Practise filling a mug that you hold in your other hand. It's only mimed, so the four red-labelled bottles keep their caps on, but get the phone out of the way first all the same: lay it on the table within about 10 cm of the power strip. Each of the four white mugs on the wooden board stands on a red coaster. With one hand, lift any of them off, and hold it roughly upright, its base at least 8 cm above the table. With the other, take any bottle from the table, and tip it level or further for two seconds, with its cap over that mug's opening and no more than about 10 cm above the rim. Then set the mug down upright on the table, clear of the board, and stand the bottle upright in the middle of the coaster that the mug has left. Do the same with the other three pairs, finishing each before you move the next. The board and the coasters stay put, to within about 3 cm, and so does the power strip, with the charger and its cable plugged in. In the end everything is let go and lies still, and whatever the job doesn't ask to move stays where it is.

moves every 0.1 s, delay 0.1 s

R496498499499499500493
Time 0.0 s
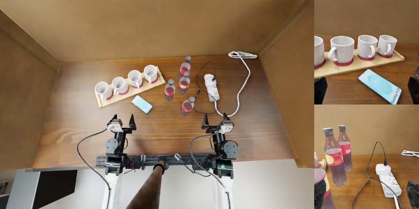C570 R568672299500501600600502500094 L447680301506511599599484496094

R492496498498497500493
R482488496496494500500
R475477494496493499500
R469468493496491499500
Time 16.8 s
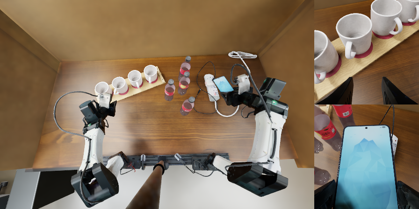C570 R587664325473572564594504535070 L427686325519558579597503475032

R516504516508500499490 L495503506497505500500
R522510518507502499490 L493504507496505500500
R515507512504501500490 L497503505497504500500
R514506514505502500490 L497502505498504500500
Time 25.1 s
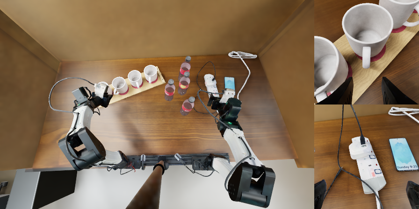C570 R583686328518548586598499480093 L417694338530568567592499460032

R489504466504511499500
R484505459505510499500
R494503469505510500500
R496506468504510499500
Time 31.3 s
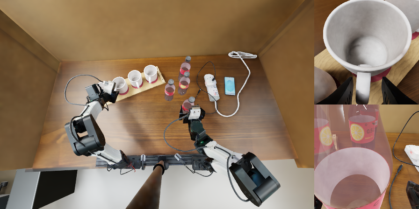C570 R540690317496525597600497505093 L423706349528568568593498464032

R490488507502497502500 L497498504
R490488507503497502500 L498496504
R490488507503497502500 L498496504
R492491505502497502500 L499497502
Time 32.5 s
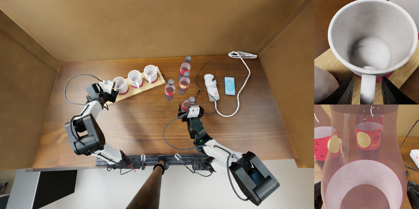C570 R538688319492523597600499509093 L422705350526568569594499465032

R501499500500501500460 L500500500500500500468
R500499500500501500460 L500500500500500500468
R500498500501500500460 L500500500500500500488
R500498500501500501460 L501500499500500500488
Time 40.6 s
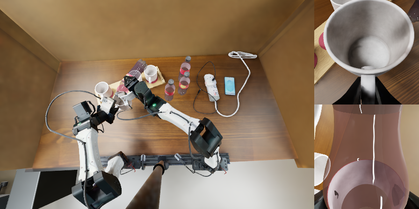C570 R453660345438522575492403523059 L436680311539567563586498449013

R500501500454515554490 L497501498500499501490
R500501500452515557490 L494502497500497501490
R500501500451516558490 L485506493500493501490
R500501500450516558490 L478510488499489501490
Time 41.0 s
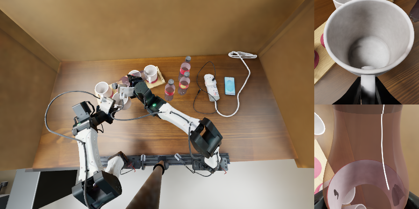C570 R453660345438523575540427555059 L433680311537567564588499452013

R500501500454515554490 L473518483498486500490
R500501500458514550490 L472526479498485499490
R499501499466511540490 L478525481498487499490
R495502502478507526490 L479524479497486499490
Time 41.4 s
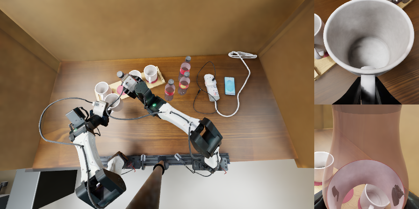C570 R453660345438523575575487565059 L421686307523568570595500469013

R491502504487503514490 L477522478498485499490
R490503504494501506490 L480519480498486499490
R482511509496499502490 L479518478498485498490
R473517514 L477516476498484498490
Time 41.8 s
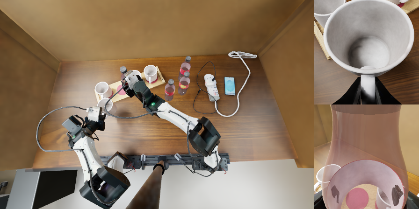C570 R451659347438522575577499564059 L413690302512568572599500483013

R475518512 L482513480498487498490
R473521512499496498490 L484513481498487498490
R469517514499495499490 L483514481499487498490
R467515515500494499490 L482515479499486498490
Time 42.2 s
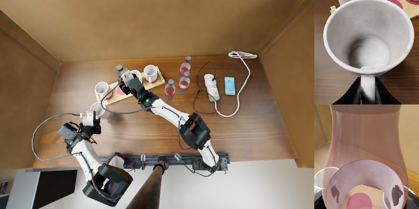C570 R442664354436522574576500565059 L403692297500568573600501500013

R466521514500493499490 L482521478498485497490
R466524515500492498490 L482527478498485497490
R473522511500493498490 L488527481498488496490
R478524509500494497490 L496531485497491495490
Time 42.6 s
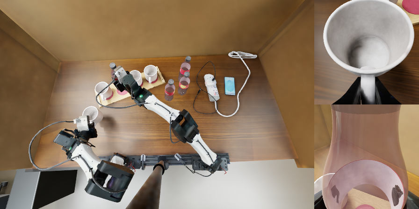C570 R432671360432522570572502570059 L394696291487568572599503516013

R482522508501495498490 L501531490498494495490
R484520508501496498490 L503530491498496495490
R489524505500497497490 L506526492498497494490
R492523503500497497490 L508521494498498495490
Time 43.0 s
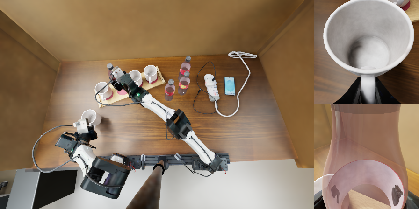C570 R427676362429522567569502572059 L392702289484568572598502520013

R494520502501498497490 L509517496498499496490
R495517502501498497490 L509516496498499496490
R496515502501499497490 L510516495498499496490
R497512501501499498490 L510515495498499496490
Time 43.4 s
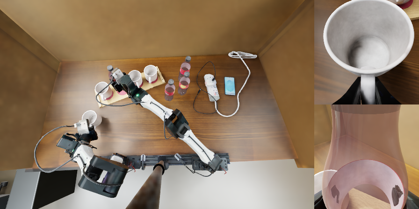C570 R425680363429523566568502573059 L392703289484568572598502521013

R498512500501499498490 L510513496498499496490
R498514500501499498490 L509512496498499496490
R499517500501499497490 L509512496498499496490
R499520500500499496490 L509512496498499496490
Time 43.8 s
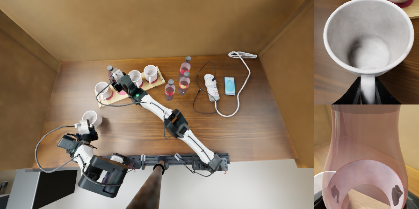C570 R425680363428521566568502573059 L392704289484568571598501521013

R499521500500499496490 L507509497499499497490
R500520500500499496490 L504505498
R500517500500499496490 L502502500
R500516499500499496490
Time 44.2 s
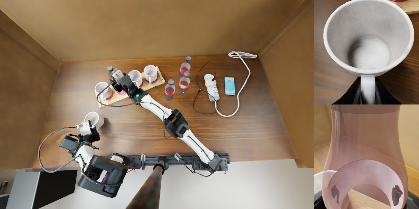C570 R425681364428520566568502573059 L394707288485570570598499522013

R500516499500499496490
R500516499499499496490
R500515499499500496490
R500512499
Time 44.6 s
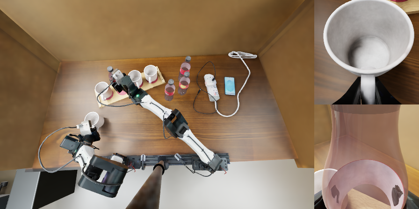C570 R424683364428522566567500574059 L394707288485570570597498522013

R501507499
R501503499
hold
hold
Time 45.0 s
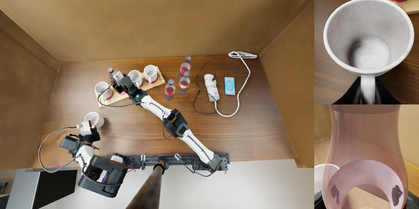C570 R425685363428523566567500574059 L394707288485570570597499522013

L502505499499500499490
L504511498499500497490
R500502499 L504510498499500497532
R500503499 L503507498499500498532
R500503499499500500536 L505507498498500497521
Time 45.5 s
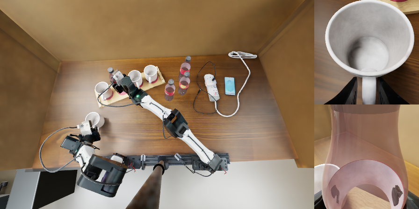C570 R425685363428523566567500574059 L394707288485568571598499521043

R500503499499500500536 L504509496497500497500
R499501499500500500527 L504509496497500497500
R498492500 L504509496497500497500
R498491500 L504508496497499497500
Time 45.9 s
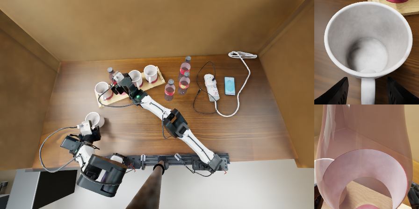C570 R425688363429526565567500574093 L394708288486569571598498521044

R499491501 L503506496497500498500
R501490499 L502503495
R504489497 L501499495
R510489491 L499492493
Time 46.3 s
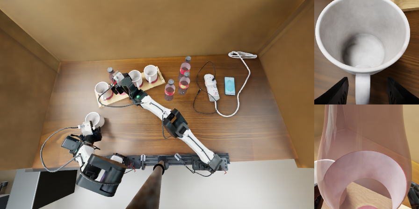C570 R425690363428525565567500574093 L396709287490571570598494521044

R515478487 L496485492500499503500
R522456482503501504500 L493474491501499505500
R526442478504502505500 L491466492502500507500
R531443476504504505500 L488457497503501508500
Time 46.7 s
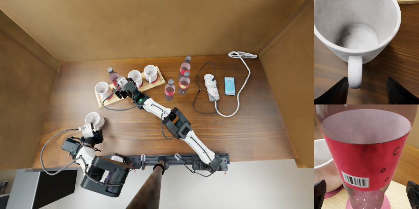C570 R432693357429530564567499574093 L399707283491573567597490523044

R534451476503505504500 L487452500504501508500
R530465481502505503500 L488457502504501508500
R531473481500507502500 L487461508504501508500
R533476479500508501500 L489463514504501506500
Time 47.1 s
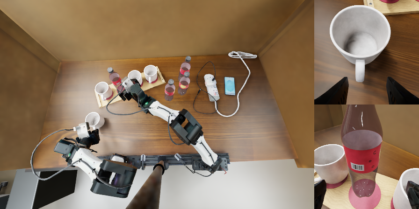C570 R442686350432529568570498571093 L397697283489572568597493522044

R536473477500510502500 L489462518504500505500
R536469476501511503500 L491466523503500504500
R537470476501512504500 L492472526502499503500
R538475477500513504500 L491476527502499503500
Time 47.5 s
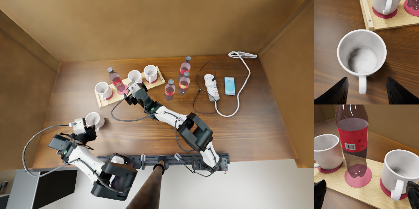C570 R454684342440533573577497564093 L397689289490570571598495518044

R528479485501510504500 L490482519501497502500
R529481485501510504500 L491485519501498502500
R533483482501511504500 L493486524501499503500
R538483478501512504500 L494486529502500504500
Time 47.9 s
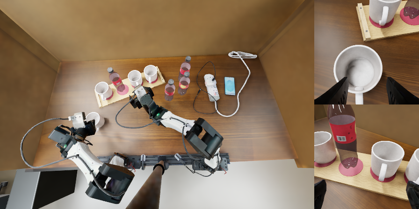C570 R465684336448534578583496556093 L396687296491569572599495516044

R527480484502510505500 L493487522501498503500
R529480485503509505500 L494490521501498502500
R534484483503510505500 L496491525502499503500
R540486480503511505500 L498492529502501503500
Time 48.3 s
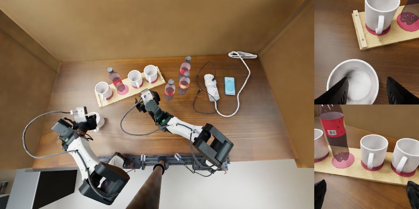C570 R475683331455533583587496549093 L398687304493568573599496514044

R529484486503508505500 L497491521501500503500
R530486487504508505500 L497493522501499503500
R535488486504509505500 L498493526502499504500
R542491484503510504500 L500496529502500503500
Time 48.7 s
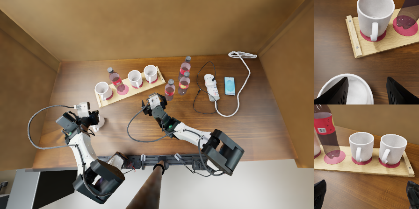C570 R487682325462530588591496541093 L400688312496568573600496509044

R531489489503508504500 L498495521501498503500
R532489492504508505500 L497496521500498503500
R538493493504509504500 L497496525501498503500
R545496491503509504500 L498498528501498503500
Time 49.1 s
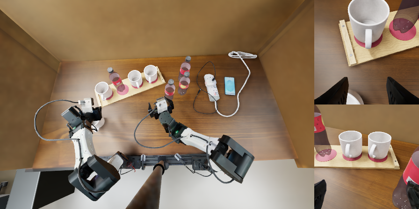C570 R497682321467527591594496535093 L403691318497568573600496507044

R536493496503508504500 L497496521501497503500
R532493501503508504500 L495494518501496503500
R529495503502507503500 L492493517502496503500
R530498503502507503500 L492494517502497503500
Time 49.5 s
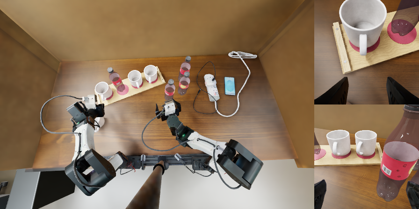C570 R506683321473526593596496529093 L404693322497569572600496507044

R526496502502506503500 L493494516502497503500
R521495501502505503500 L493492515502497504500
R518494501502504503500 L493491513502497504500
R513494503502503503500 L492491512502497503500
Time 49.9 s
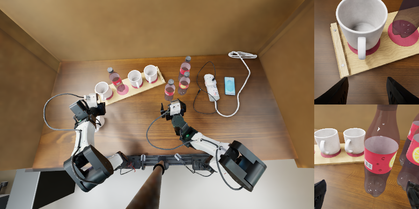C570 R513684322478525594597497524093 L404695324497570572600497508044

R510495505502502503500 L491490512502498503500
R507496507502502502500 L492490512502498503500
R506499507 L492490512503498504500
R505502507 L492490512503498504500
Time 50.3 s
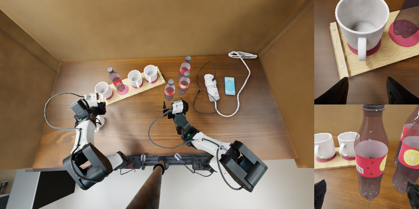C570 R515683324480523595598498521093 L404696325497570572600497508044

R503501505 L493491510502498503500
R500500503 L493491509502498503500
R499499502 L493489509502498503500
R499498502 L493489509503498503500
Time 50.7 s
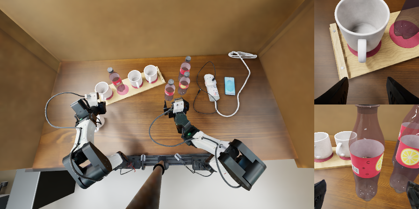C570 R516684325481524595598498520093 L404696326496570572600497508044

R500498501 L493489509503498503500
R500497501 L493489508502498503500
R499498501 L494491506501498502500
R499498501 L496494504
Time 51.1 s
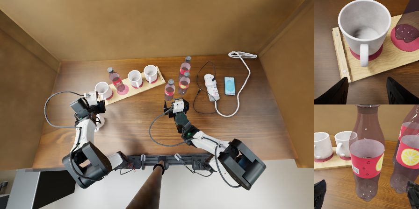C570 R516684325480523595598498521093 L403694328494568573600499509044

L498499501
hold
hold
hold
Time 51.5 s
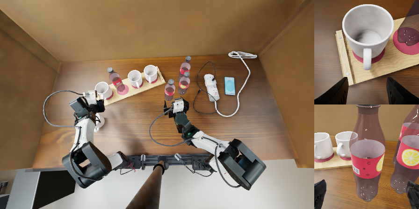C570 R516684325480523595598498521093 L402694328493568573599499510044

hold
hold
R499499507500501501500 L500503504
R497499513500502501500 L500507507501501500500
R494500526501503501500 L499513515
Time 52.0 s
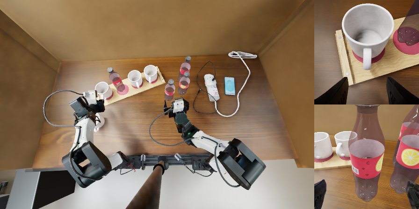C570 R516685326481524595598498520093 L402695329494568573600499510044

R491499532501504501500 L498516518500501500500
R492500531501503500500 L499517517
R493500526 L498513515500501501500
R495500521500501500500 L498509513
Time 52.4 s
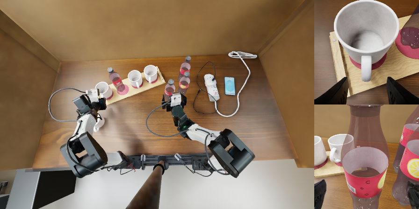C570 R514685336485523596599498516093 L402700335495569572600499508044

R495500518 L498507511
R495500515 L498506508
R495502512 L498505507
R496503509 L499503506
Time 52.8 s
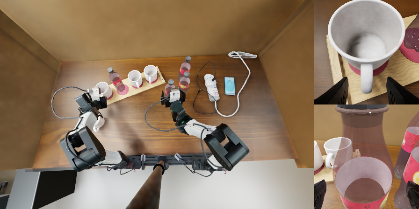C570 R513686341485523596599499515093 L401703338495569572600499508044

R496502509 L499503506
R497501509 L499503506
R497501510 L498504506
R497501508500500500500 L499503505
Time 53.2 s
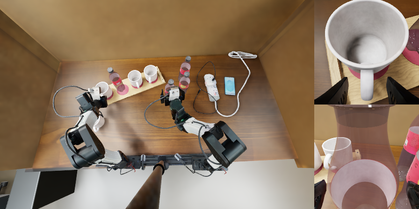C570 R513686344485523596599498515093 L401705339495569572600499508044

R497501505 L499502504
R497500503 L499500503
R498499503 L499499502
R497498502
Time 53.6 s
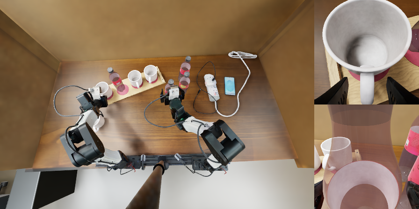C570 R512686345485523596599499515093 L401705340495569572600499508044

R498500501
hold
hold
hold
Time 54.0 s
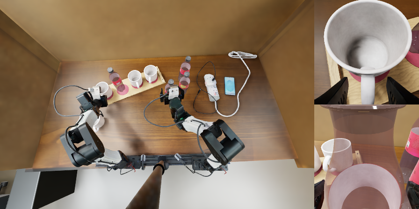C570 R512686345485523596599499515093 L401705340494568573600500508044

hold
hold
R500500500500500500460 L500501499500500499460
R500500500500500500460 L500501499500500499460
R500500500500500500460 L500500499500500500481
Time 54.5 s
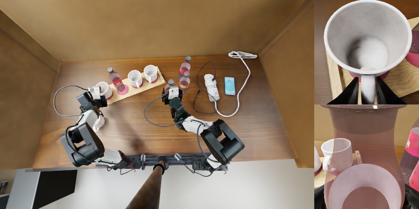C570 R512686345485523596599499515060 L401705340494568573600500508013

R500500500500500500460 L500501499500500500488
R500500500500500500460 L500501499500500500488
R500500500500500500460 L500501499500500500488
R500500500500500500460
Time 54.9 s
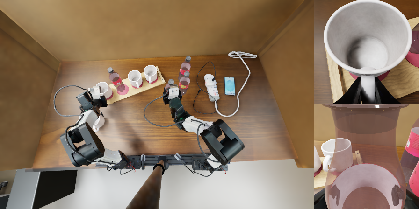C570 R512686345485523596599499515059 L401705340494568573600500508013

R499496500 L499493502502500501490
R499491500 L497486504504500502490
R494481500500498500490 L498477504503500501490
R490471499501497501490 L498469503503501501490
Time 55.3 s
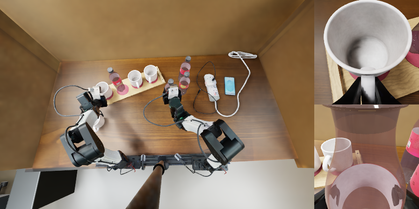C570 R511686346486526595599497516059 L401704340495569572600499508013

R481465498502493502490 L501457495504503502490
R471460498504490504490 L505446489506506503490
R466460497505488504490 L507439488508508504490
R462466496504487503490 L511442486511512504490
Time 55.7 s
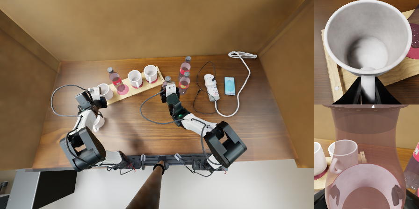C570 R505680347479527594597497522059 L404701334498574567600497506013

R460470496504486503490 L516449482512516504490
R457472496503485503490 L523458477511518503490
R467481496502488502490 L523470481510516502490
R467487495501488501490 L530476482508517501490
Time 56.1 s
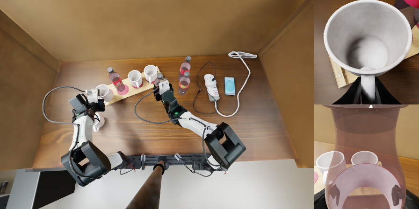C570 R493672347466523591593499536059 L409692326505572570600498494013

R464490495500487500490 L536477482507517501490
R458487494500485500490 L542474479507518501490
R467488494501488500490 L534474487509516501490
R468486493501488501490 L538473491509517500490
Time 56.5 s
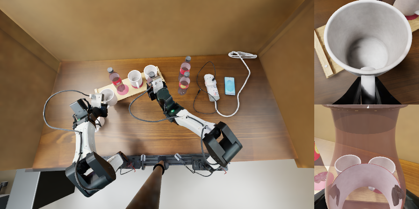C570 R483669347456524587589499546059 L416690320512572568599498484013

R466485493500488500490 L544475489508517499490
R460481493501486500490 L551475486507518499490
R468483493501489501490 L541476490508516499490
R471486492501490501490 L536478490508515499490
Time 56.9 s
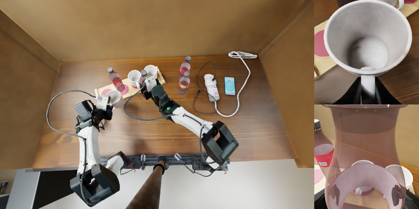C570 R473664346447524581583499555059 L427686316521572567596499472013

R474491493500491501490 L533481489506514498490
R475492493500491501490 L533482488506514498490
R478493493500491500490 L530482490507513498490
R481493494501492500490 L527483492507511498490
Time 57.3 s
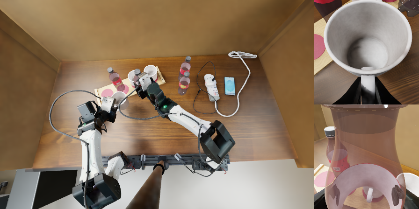C570 R467662345441524577579500561059 L434684312526572564593499464013

R483493495501494501490 L525485492507510498490
R487496495501495500490 L520486494506509497490
R489498495500496500490 L518487494506508497490
R490497495500496500490 L518487495506508497490
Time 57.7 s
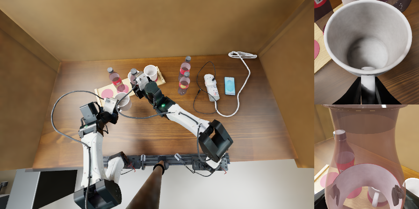C570 R464660345437524574576499565059 L437683310528572563592499460013

R488497495500496501490 L519486494506509497490
R487496495501496501490 L520486493506509497490
R488497495500495500490 L520486493506509497490
R490498495513492487490 L517486495506508497490
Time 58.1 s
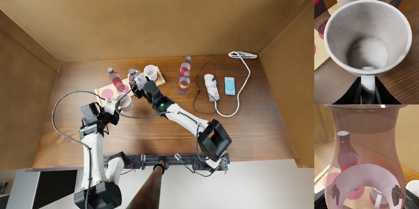C570 R461660344436524573575499566059 L439683309530572562590499457013

R493497496526489474490 L515487496506507497490
R494498496538486461490 L513488498506507497490
R495497497545484453490 L513488498506506497490
R495497497550483449490 L513488498506506497490
